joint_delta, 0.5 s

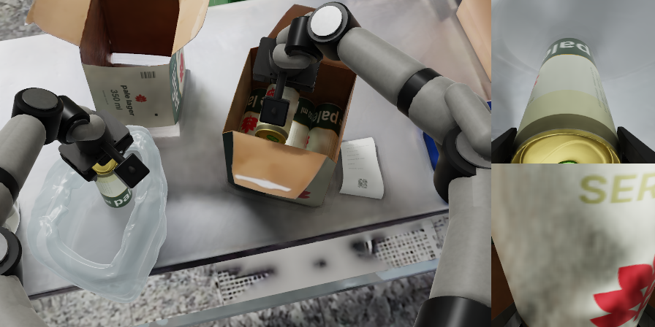R joints -74 29 -69 -63 -34 -32 -63, 570 -162 205, 23 -11 -97, 45 89 0, 56. L joints -78 28 -89 -56 -9 -32 -58, 505 180 144, -1 1 -100, -59 81 1, 57. Camera -8 40 1100, 43 -10 -90, -22 -98 0

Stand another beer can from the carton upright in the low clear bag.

R430536508466596476429486 L504497506510496492499505
